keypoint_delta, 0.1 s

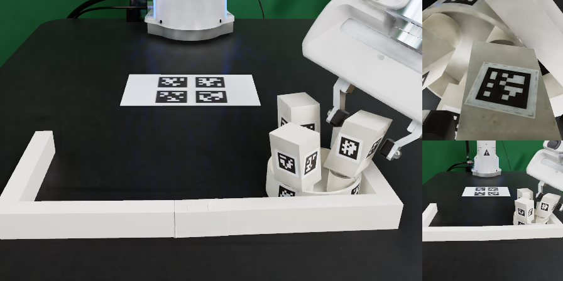R 158 230 460, -44 89 -13, 73 27 -63, 47. Camera 312, 1 47 88, 100 -2 0

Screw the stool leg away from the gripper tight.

R504476497497500502504503497
